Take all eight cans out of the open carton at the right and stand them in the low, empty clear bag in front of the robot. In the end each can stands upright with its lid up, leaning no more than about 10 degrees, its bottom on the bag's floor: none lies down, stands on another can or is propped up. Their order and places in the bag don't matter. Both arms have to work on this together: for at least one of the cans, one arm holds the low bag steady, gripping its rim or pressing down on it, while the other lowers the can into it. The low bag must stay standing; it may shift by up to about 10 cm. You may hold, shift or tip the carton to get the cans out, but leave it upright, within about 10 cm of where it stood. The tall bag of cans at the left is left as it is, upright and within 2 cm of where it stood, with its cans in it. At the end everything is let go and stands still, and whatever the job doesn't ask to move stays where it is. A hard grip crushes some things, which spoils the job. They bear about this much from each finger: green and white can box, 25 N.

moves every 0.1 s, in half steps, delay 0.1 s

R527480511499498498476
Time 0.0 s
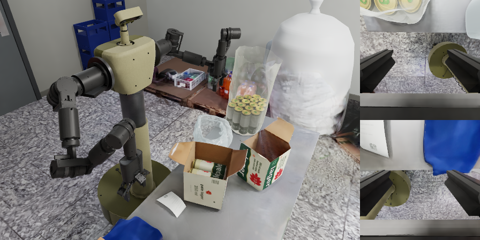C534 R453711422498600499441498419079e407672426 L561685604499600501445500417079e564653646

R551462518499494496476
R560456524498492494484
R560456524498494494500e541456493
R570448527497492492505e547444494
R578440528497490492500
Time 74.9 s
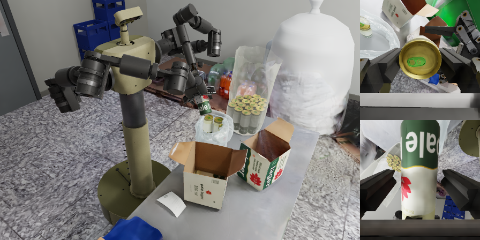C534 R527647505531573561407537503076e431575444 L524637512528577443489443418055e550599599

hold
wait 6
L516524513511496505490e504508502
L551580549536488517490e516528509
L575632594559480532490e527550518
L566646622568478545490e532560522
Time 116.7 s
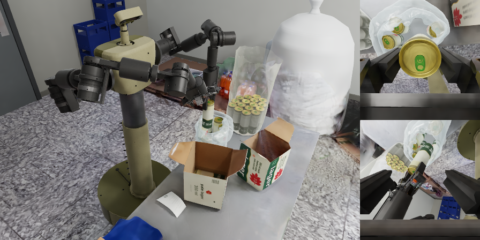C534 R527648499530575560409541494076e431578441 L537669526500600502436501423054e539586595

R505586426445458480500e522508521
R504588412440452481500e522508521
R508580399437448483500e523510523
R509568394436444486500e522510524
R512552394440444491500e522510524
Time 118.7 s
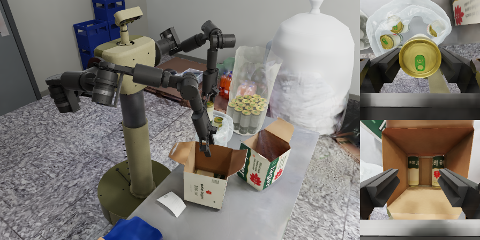C534 R533682455529596501469510405062e440585446 L537672526500600502435502424054e540588594

R505524514515500494500 L500518500
R506524513514500495500 L500518500
R505522511514500495500 L500514500
R502522510514500495500 L499516498
R504524512514500495500 L499520498
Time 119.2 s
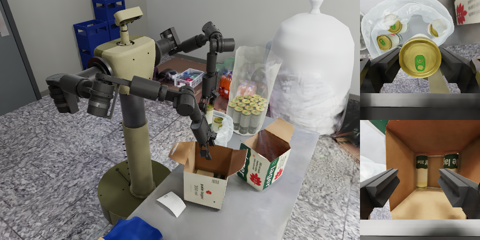C534 R535689459534593516471526408062e438591437 L537677526500600502435502424054e541590594

R504526512514500495500e496518483 L499520498
R505524511514500495500e495518486 L499518498
R505520511512502496500 L499518498
R502524506508502497500 L497518499
R501526504 L497516499
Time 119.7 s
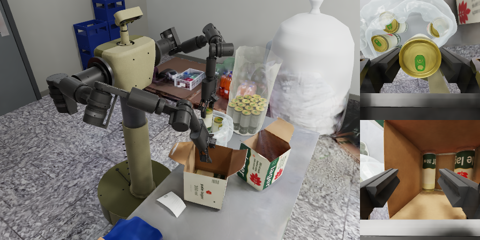C534 R536695462538589526472537411062e437597433 L536682526500600502435502424054e542592594

R499528503503500501500 L499516498497500499490
R501528504 L499518498
R501528504504500499500 L497518499
R501528504 L496518498
R501524502502500499500 L498516497
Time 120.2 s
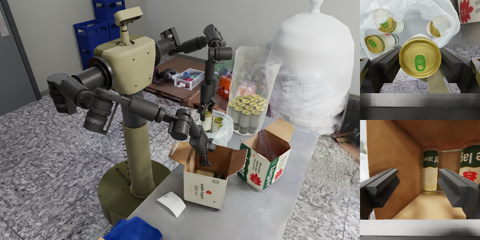C534 R536703464538588528472540413062e437602431 L535687526500600501435501424054e543593594

R501524502503500498500 L499516498
R499526503 L497518499
R499528503503500501500e507512503 L497518499
R501528504504500499500e507514503 L497516499
R501528504 L496518498
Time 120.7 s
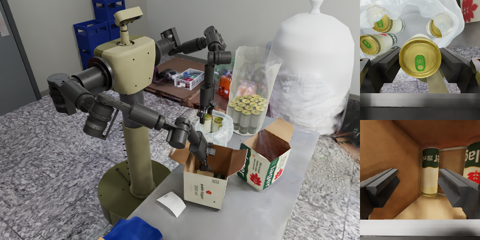C534 R537709464539587531473543414062e438607430 L535691526500600501435501424054e543595594

R501528504504500499500 L498518497
R501524502 L499516498
R499524503 L497516499
R501526504503500498500 L496518498
R501528504 L496518498
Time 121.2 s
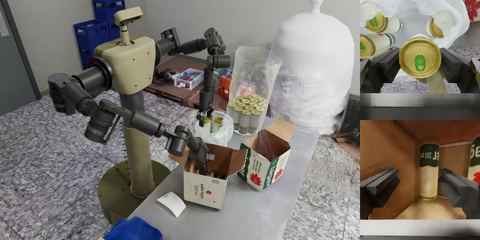C534 R536716465539586533473545415062e438612429 L534696525500600501435501424054e544597593

R499528503503500501500 L497518499
R501528504504500499500 L497518499
R501528504 L498518497
R499528503503500501500e505518504 L498518497
R501518502 L497512499
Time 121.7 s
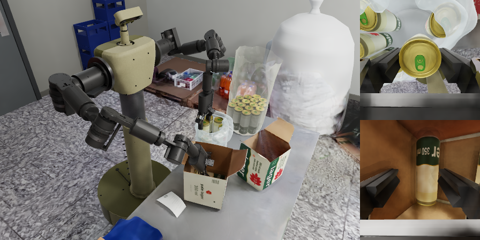C534 R537724465540584536474548416062e439619429 L533701525500600501435501424054e544599592

R501518502 L497512499
R501526502 L498516497
R499528503502500499500 L498516497
R499528503 L496516498
R500528500 L496518498
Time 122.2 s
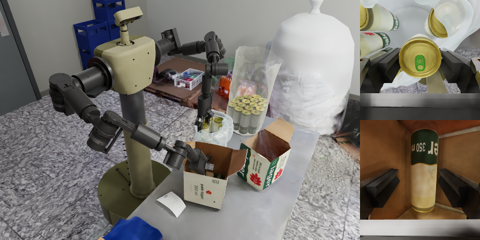C534 R537731466540584536474549417062e440624430 L532705524500600501435501424054e544601591

R500528500 L496518498
R501528502 L496516498
R501524502 L496514498
R504520499 L495520496
R509518496 L493524493
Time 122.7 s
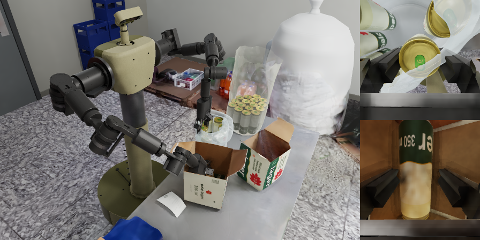C534 R537737466540584537474549417062e440629431 L531709524500600501435501424054e543604590

R511518495 L490524492
R508512497e511504516 L494516495
R502506499e507494510 L499510498
L499508498
L499504498
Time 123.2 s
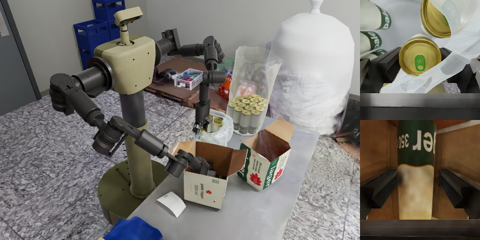C534 R540739465541583537474550417064e443632434 L530714523500600501435501424054e543606588

hold
R500500500500500500476 L500500500499500498514
R500500500500500500476 L500500500499500498510
R500500500500500500484 L502500499500500500507
R500500500500500500486
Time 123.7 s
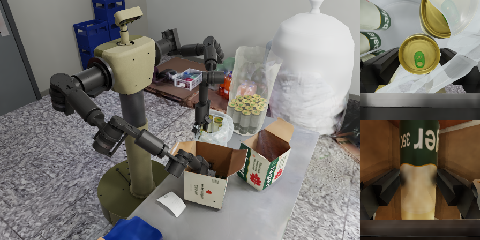C534 R540739466541583537474550417056e443631434 L530713522501600500436501424062e542606588

R500500500500500500486
R500500500500500500486
R500488500
R500476500
R500472500
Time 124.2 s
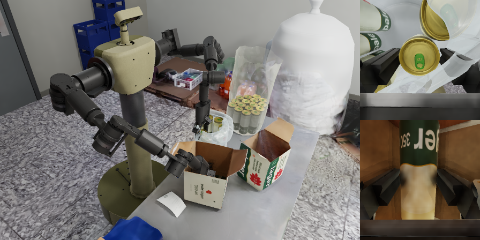C534 R539738465540584537474549416056e442629433 L530713522501600500436501424062e542605588

R501478502
R500444500 L500468500
R500404500 L500438500
R505386497 L499428498
R503388498 L501428497
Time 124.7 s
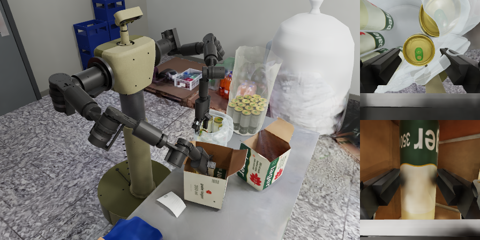C534 R538720465540584537474549417056e440616432 L530703522501600500435501424062e542600590

R502388499 L497424492488496496515
R502388499 L495420489477494492515
R502388499 L495418486476494490512
R502390499 L494418485474492491500e506448547
R501392504 L494418485474492491500e504452548
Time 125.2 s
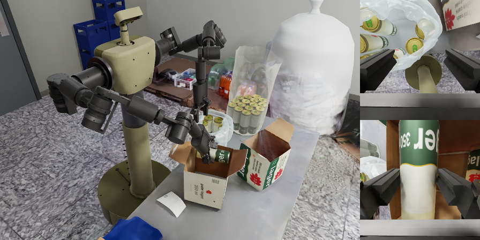C534 R538691465539584537474548416056e437598432 L528682519507598483440491420075e543586599

R500394510 L494418485476494490500
R498426518508508504490 L495442489483496493500
R495460525515516511490 L498466494491498497500
R492468535517520517490 L498462494488496496500
R490468546518524519490 L496450491484494494500
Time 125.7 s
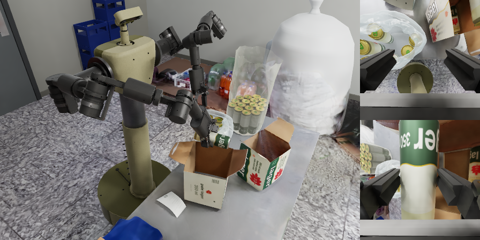C534 R537673470537584540460553425056e435588436 L526667517514594468444481420075e542577608

R493476539516518513490 L497460492489498495500
R495482528511512509490 L499476496493500497500
R494484523510512510490 L498482497493498497500
R496488519515518514490 L497478495493498497500
R497496517520524518490 L498472494493498497500
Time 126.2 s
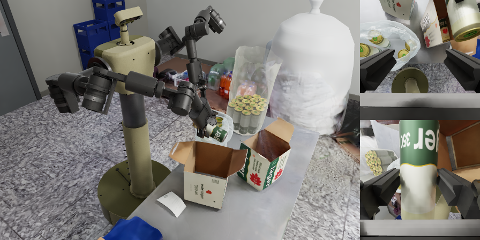C534 R535669477534583544442555440056e436586439 L526659515518590461444476420075e540572612

R496498515519520516490 L499472496491496497500
R497498514516518513490 L497472495491498497500
R497498514519522516490 L497472495492498496500
R497498514520524518490 L497472495491496497500
R497498517520524518490 L498472494492498498500
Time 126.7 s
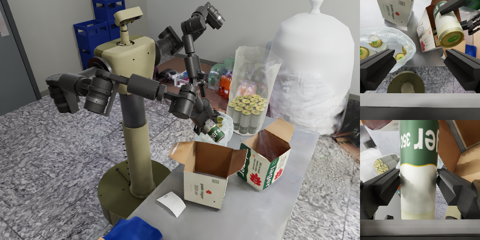C534 R534669481531580552423553465056e438589439 L525652514521586454446471421075e538568615

R497496517521524520490 L499472496493498497500
R498498508512514511490 L499484498
R500496507505504504490
R500492510505506504490
R494482526512514511490 L498478494492498498500
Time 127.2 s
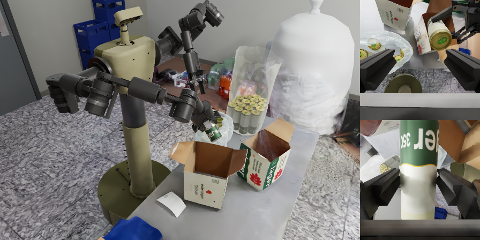C534 R534668483531577556414548481056e438589439 L525648513523585452447469421075e537565618

R491472540519520516490 L494454492484496494500
R492468545519522516490 L494444492483496493500
R491468543519524516490 L496444491484496494500
R494480523511514509490 L498468494492498496500
R499494506 L499492498
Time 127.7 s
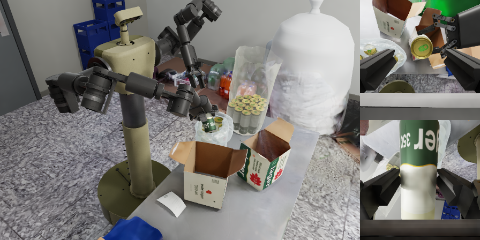C534 R531662494530573562407536504056e435585439 L523636511528576442448461424075e534561622

hold
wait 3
R496478512
R490458524
R487446531499500498490
R486442536
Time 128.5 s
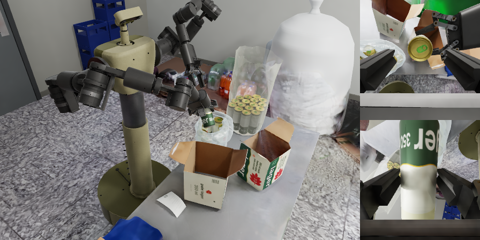C534 R530655498531573561407536504056e433581441 L523636511528576442448461424075e533561622

R486446536
R484452533
R491472518
R499492506
hold
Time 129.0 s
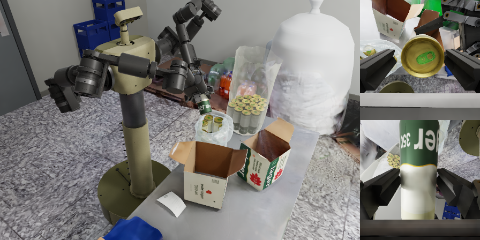C534 R527645504531572561407537504056e430574444 L523636511528576442448461424075e533561622

hold
L500500500498500501465
L500500500500500500465
L500500500500500500474
L501500502500498500487
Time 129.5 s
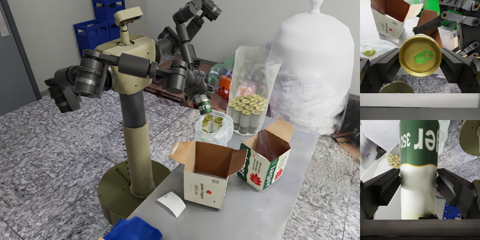C534 R527645504532572561407537504056e430574444 L523636511528576441447461424055e533561622

L500500500500498500487
L500500500500500500487
R500500500500500500523
R500500500500500500523
R500500500500498500519
R499502498500500500506
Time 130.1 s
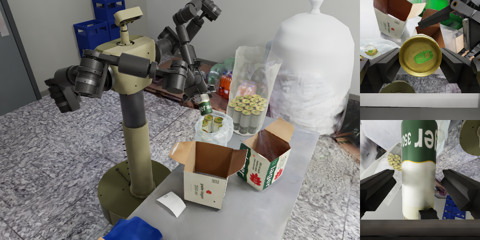C534 R527644504532572561407537504076e430574444 L523637512529577443448463423055e533561622

hold
hold
hold
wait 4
L507508503503498501490e501502497
L523526508511492505490e499504488
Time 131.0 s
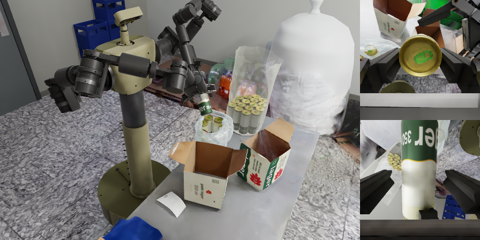C534 R527645505531572562407537504076e430574444 L523637512529577443448462423055e533561620

L543548519522486507490e497506475
L557566529530482508490e494510463
L558578538536480514490e491514452
L554578543539480517490e490520446
L547572543538480520490e488524440
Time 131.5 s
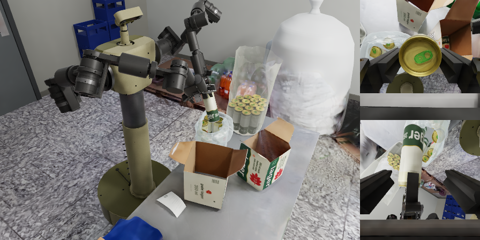C534 R527645505531572562407537504076e430574444 L536652519528591468462480410055e531564613

L539562539535482522490e485528437
L529550528530486523490e484532438
L521536512522492521490e484534438
L514524500516496520490e484534445
L509512489510500518490e485534450
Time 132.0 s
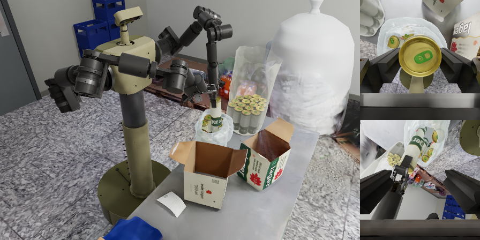C534 R527645505531572562407537504076e430574444 L546666525509600499475501403055e527572596

L503506483505504514490e487530460
L503502483502504510490e490526468
L501498484500504507490e492518479
L499498491e495508489
Le499500498
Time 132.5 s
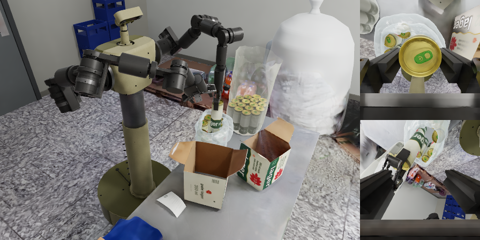C534 R527645505531572562407537504076e430574444 L548666521501600500471501404055e525578588

hold
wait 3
R501506494493496497500e502500503
R501528480483488493500e507502507
R501554463469476487500e512506511
R502570443456466482500e518510512
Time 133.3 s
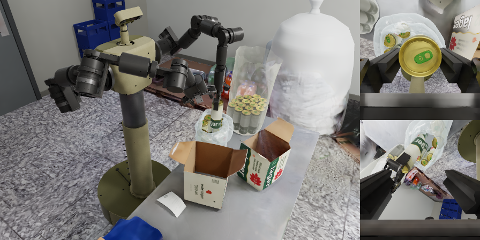C534 R527648501531576557409541494076e431574445 L547666521501600500471501404055e524579587

R502582423447456480500e519510513
R505584406441450482500e523512518
R506578396438446485500e523512518
R507566391438444487500e521512520
R508552392441446492500e521512520
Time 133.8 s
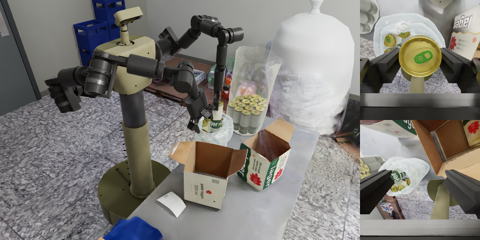C534 R529669477527593523434535433076e436577449 L547666521501600500471501404055e524579587

R510538398446450496500e520514518
R510526413454458500500e517512515
R508514434465468502500e514510512
R504506461481482501500e507504507
R503502486493494500500e502502503
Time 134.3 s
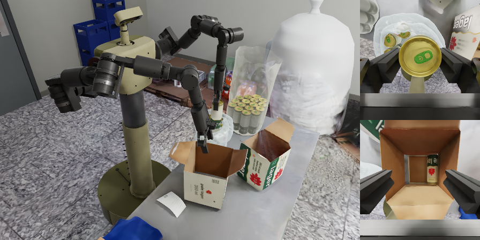C534 R531677453525596492469500405076e440580453 L547666521501600500471501404055e524579587

hold
hold
hold
hold
R499512498498500501470
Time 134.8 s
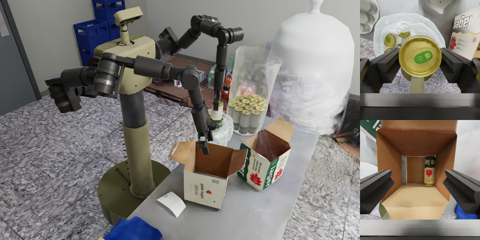C534 R531677452525596491470499405076e441580453 L547666521501600500471501404055e524579587

R501524497497500502470
R501528497496500501478
R501528497
R502526496496500501505
R501526494
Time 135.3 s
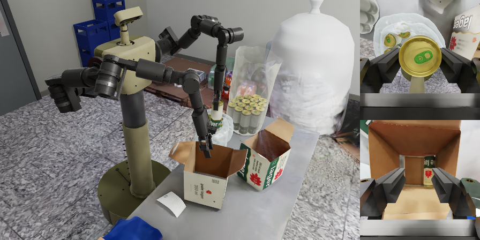C534 R532683452524596488469496405044e442582454 L547666521501600500471501404055e524579587

R501526497497500502500
R499526496496500501500
R501528497496500501500
R502528496494500502500
R501528497
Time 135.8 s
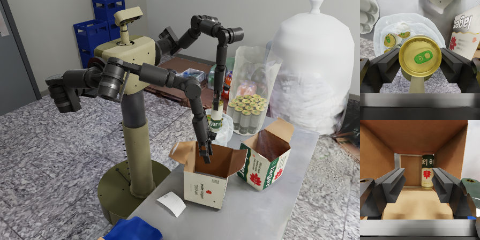C534 R532690451523596484469492405044e445585455 L547666521501600500471501404055e524579587

R501528497497498502500
R501528494496500501500
R501520497
R501518497497500502500
R502524496497500502500
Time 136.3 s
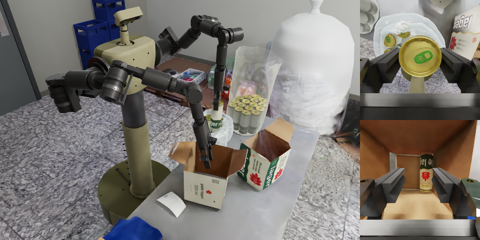C534 R532697450522596481470488405044e447589457 L547666521501600500471501404055e524579587

R501528497496500501500
R501528497496500501500
R501528497496498501500
R501528497496500501500
R502524496496500501500
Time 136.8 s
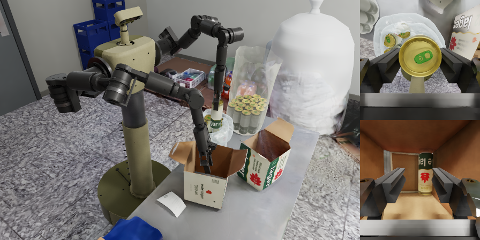C534 R532704449522595477470484406044e450593459 L547666521501600500471501404055e524579587

R501526497497500502500
R499528496496500501500
R501528497494500502500
R502526496
R501528497496500501500e507524500
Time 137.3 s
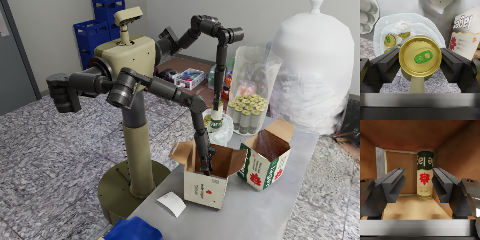C534 R533711448520594473470480407044e453598461 L547666521501600500471501404055e524579587

R499528496
R501528497497498502500
R501526497496500501500
R502524499496500501500
R501520497
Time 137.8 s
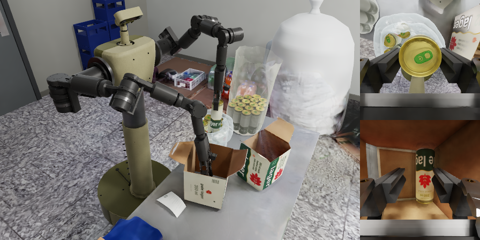C534 R533718446520593470470476408044e454603462 L547666521501600500471501404055e524579587

R499520498
R501518497
R501516497
R499514498498500501500
R499512498
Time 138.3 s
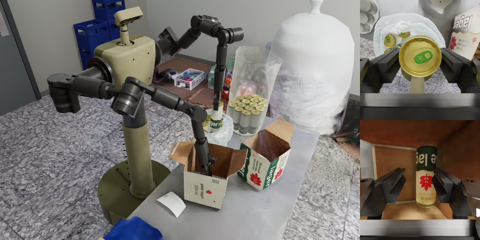C534 R533723446519593469470475408044e455607463 L547666521501600500471501404055e524579587

R499512498
R501510497
R502508499497500499500
R500504500
R500506500
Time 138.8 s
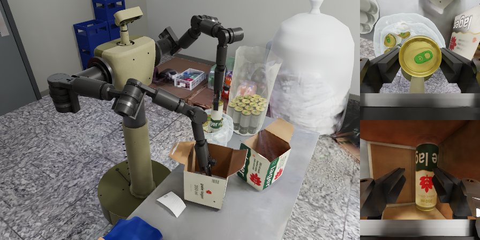C534 R533725445519593467470474408044e456609463 L547666521501600500471501404055e524579587

R501506497e500512490
R499508498
R499506503
R499506498
R499506498
